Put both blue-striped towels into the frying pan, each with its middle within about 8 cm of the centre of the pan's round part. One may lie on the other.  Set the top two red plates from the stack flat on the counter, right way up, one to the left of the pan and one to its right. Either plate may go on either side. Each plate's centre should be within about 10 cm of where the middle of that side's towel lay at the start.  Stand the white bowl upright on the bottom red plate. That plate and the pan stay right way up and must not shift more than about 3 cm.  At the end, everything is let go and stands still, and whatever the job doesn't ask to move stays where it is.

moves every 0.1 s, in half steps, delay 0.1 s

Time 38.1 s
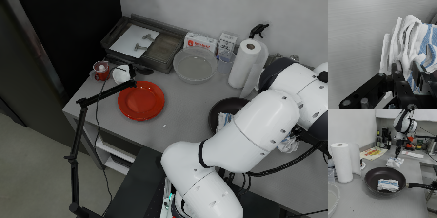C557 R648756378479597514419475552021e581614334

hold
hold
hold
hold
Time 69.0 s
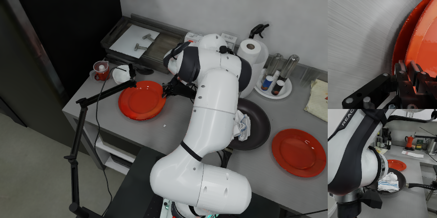C557 R502776452447585495415447493011e537634374

R502504504
R502504504
R502504504
R502504504
R502504504
R502504504
R502504504
R503498503499500510490
R501492501498500517490
R501480499496500531490
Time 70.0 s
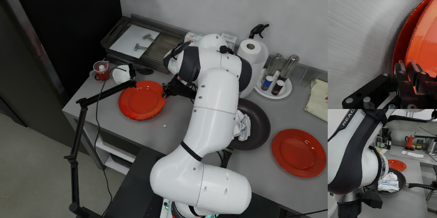C557 R502776452447585496416447492011e538635374

R500472497495500544490
R499462499495500553490
R497458503495500555491
R493432505497500551493
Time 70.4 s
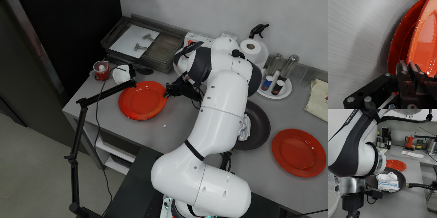C557 R503772450433574494426433494006e546636372

R490410505498498544495
R497386497499506531500
R505370488499512518500
R530378465499528507500
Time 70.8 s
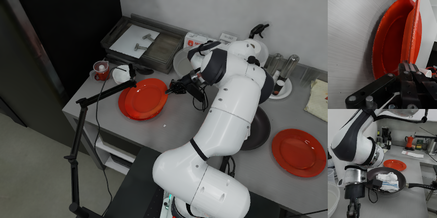C557 R505762450420560496440420496001e555636369

R547388440499540501500
R560414422496550496499
R564434412495556493499
R558450412495558493499
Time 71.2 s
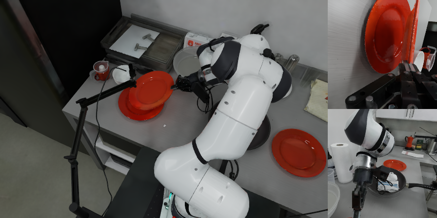C557 R513751447421560514441420509001e559622361

R550458418494558495499
R545464427494556495499
R541466437496556496499
R540466447497556497499
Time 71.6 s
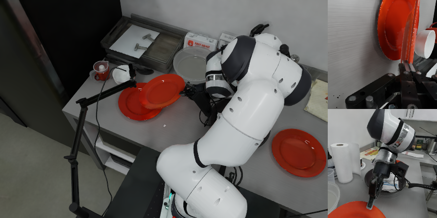C557 R523749437432563536444423530001e562611351

R539466454497556497499
R541468461499558499499
R541470467500558497499
R543474471500558497499
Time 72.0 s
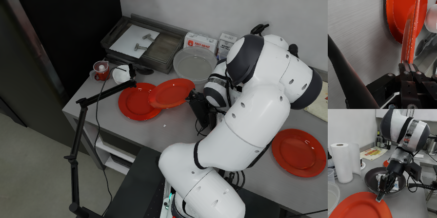C557 R530750429447567553455425549001e562605345

R544478475501558496499
R546488479501558496499
R552500482500558494499
R543508491500548494499
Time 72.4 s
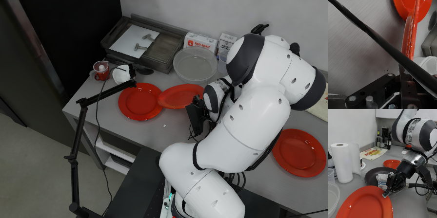C557 R537752422468570563471429564001e561603343

R536512503501538496499
R521500516506524497499
R511490526507512498499
R506482529510506498499
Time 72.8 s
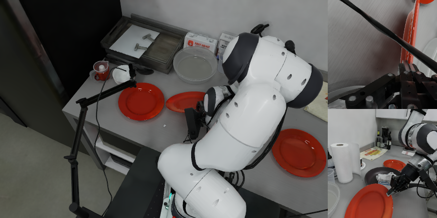C557 R541756417481574565481432571001e560603344

R504480531510504498499
R504480531510504498499
R504480531510504498499
R503480527508502500499
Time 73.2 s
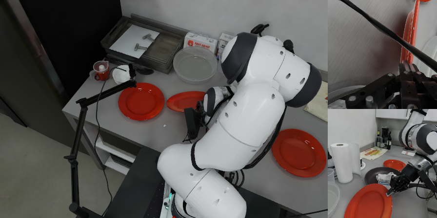C557 R542756418482573566482432571001e559603344

R504484520
R505488513
R503492506
hold
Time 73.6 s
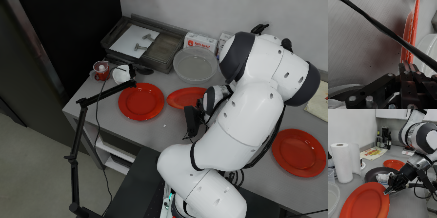C557 R542754421483571568482429568001e558602344

hold
R497502497
R497502497
R497502497
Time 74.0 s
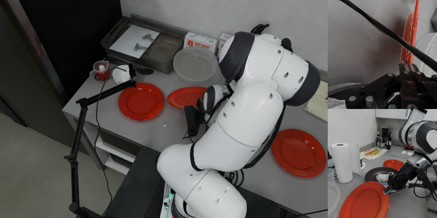C557 R542753421483571569482429568001e558602344

R497502497
R497502497
R500502497
R500502497
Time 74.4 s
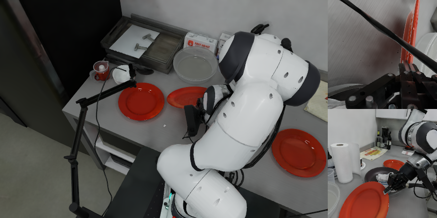C557 R542754421483571569483429569001e558602345

R500502497
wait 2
R496518510
R494532522
R493554529496498499499
R494574533493500499499
R498588520489500498499
R503596506486500495499e499568564
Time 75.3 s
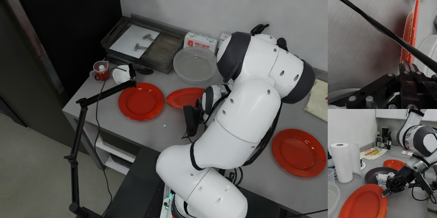C557 R541758423483572568482430569001e557605348

R507596495481500494499e493566561
R508598485478500494498
R505594483476502494498
R506590481476502494497
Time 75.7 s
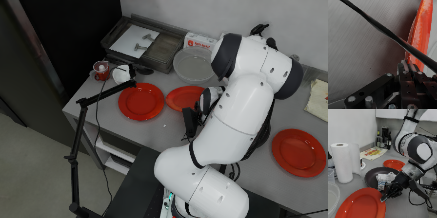C557 R541767423484575564481434573004e556611355

R506574484478500494496e481550545
R506570484480500495495e478546542
R505564483480500495495
R503562481479500497494
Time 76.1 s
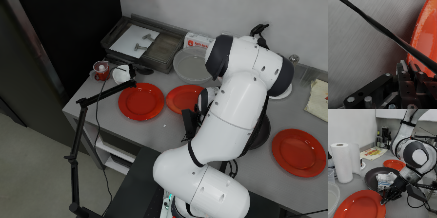C557 R542773423485579560480438576007e553614359

R503556481481502497494
R502558480481502497493e482540532
R503560479481502497493e479540535
R502562477480502498493
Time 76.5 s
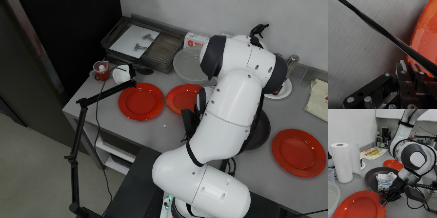C557 R542775423486581557479442578008e550616361

R502562477480502498493
R503556479483502498492
R506550478486500498492e491536524
R506546478487500499491e494532522
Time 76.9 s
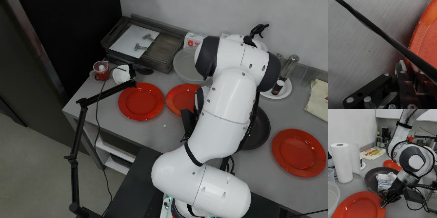C557 R542778423487583554479444580009e548617363

R503544479487500499491
R503542479487500499491
R505540480489500498491
R505538480490500499491
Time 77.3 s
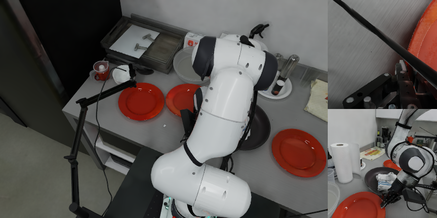C557 R542779422488584553479446581010e546618364

R503530481492500500491
R502518486
R500506492
R500496497
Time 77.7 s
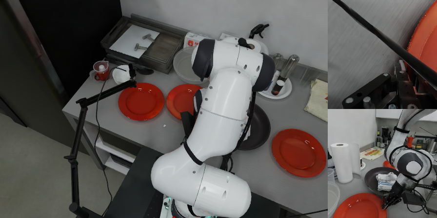C557 R543784420488586549479449584011e547622366

R500492500
R499490501
R499490501
R497490503
R497490503
R497490503
R497490503
R499490501
R499488501503500500519
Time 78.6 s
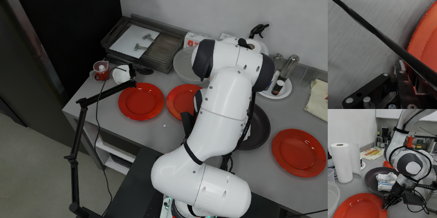C557 R543784420488587549479450584011e547622366

R499486501503500500519
R499486501503500500519
R499488501503500500516
R499490501503500500506
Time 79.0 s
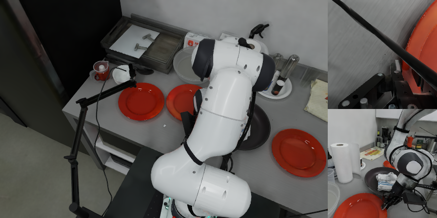C557 R543783419488587549479450584027e547622366

R500494503
R500494503
R499496504
R499496504
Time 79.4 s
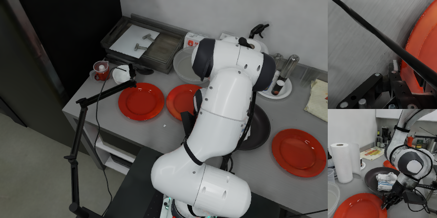C557 R543783419488586549479450584029e546621366

hold
hold
hold
hold
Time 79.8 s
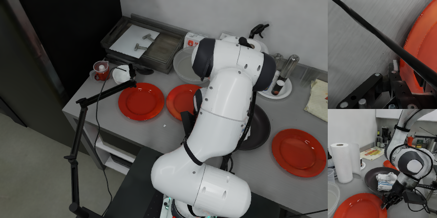C557 R542782419488586549479449584029e546621366

hold
R505486491
R506472481503500500500
R504436484509496502500
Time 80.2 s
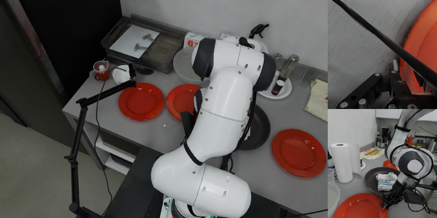C557 R542782419488586550479449583029e547619365

R499404489516492504500
R485376511523478507500e495404431
R472360528529468510500e492402425
R449368551525462517500
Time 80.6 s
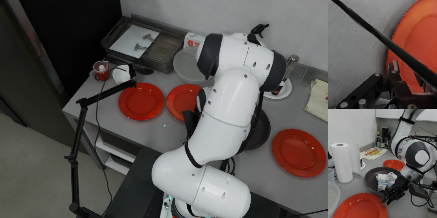C557 R542771419483581556476442578029e548612359

R431382564518460522500
R417412576505464527500
R410438583494466530500
R408460592486470530500
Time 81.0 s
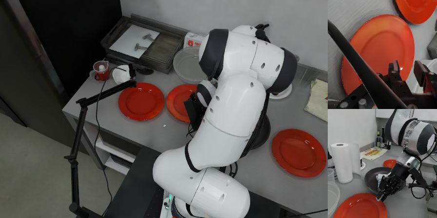C557 R532753429462573557468432566029e548602351

R409474603483472531500
R406488609477476531500
R400502612475480531500
R390516611467486530500
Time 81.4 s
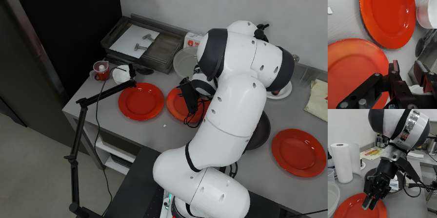C557 R518745441442569544467431565029e546603353

R382526612463492529500
R372538608457498526507
R368548607452504523507
R362558604446508521505
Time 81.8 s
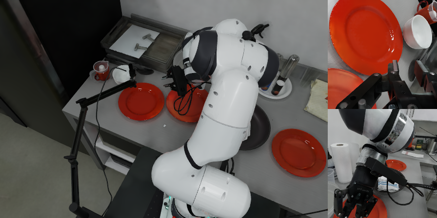C557 R499743454430565529474439575034e542611361

R358564603443512521500
R362566598443514518500
R371568594444516517500
R398564580454512512500
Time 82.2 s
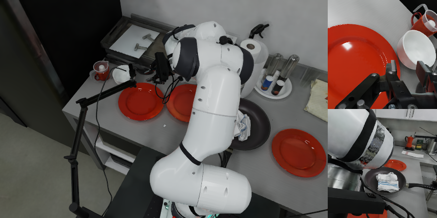C557 R477746465423562515484459590036e533623370

R422558567465510509500
R457550550478506504500
R483540536486504501500
R497534524491502498500
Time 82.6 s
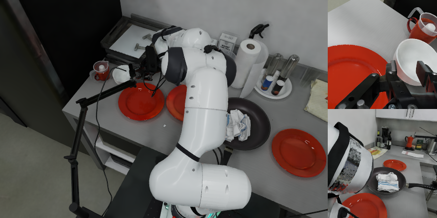C557 R464750472420559509491473596036e526635375

R504528517493500496500
R501526511493500496500
R499526510494498495500
R496524510
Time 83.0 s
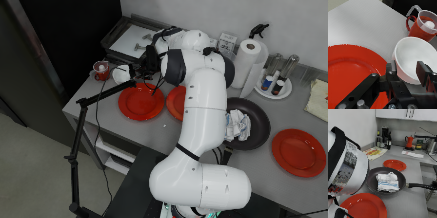C557 R465752473420559508492475596036e526637376

R496516510
R496506510
R502498507
R504494504
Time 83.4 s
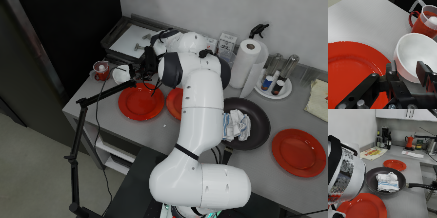C557 R464755474421561507490476597036e524640377

R506494500
R504496498
R501498496
R501498496
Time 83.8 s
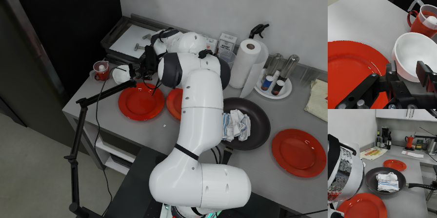C557 R464755475421561507490476597036e524641377

R501498496
R501498496
R501498496
R501498496
R501498496
R501498496
R501498496
R498498496
R498498496
R497496497
R499496499
R499496499
R500496500
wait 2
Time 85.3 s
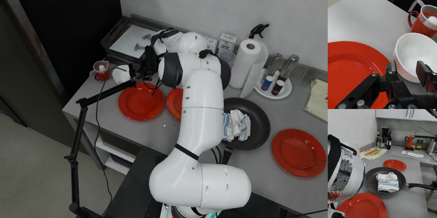C557 R464754474421560507491477597036e524641377

hold
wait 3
R485510502
R470518503
R439536507
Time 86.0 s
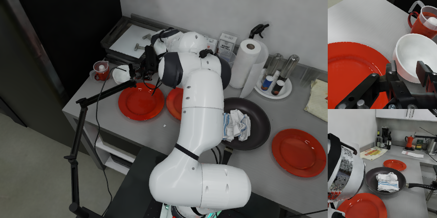C557 R464754474420560507490477597036e524640377

R414554511
R406574517
R406586526
R431588532500506500500
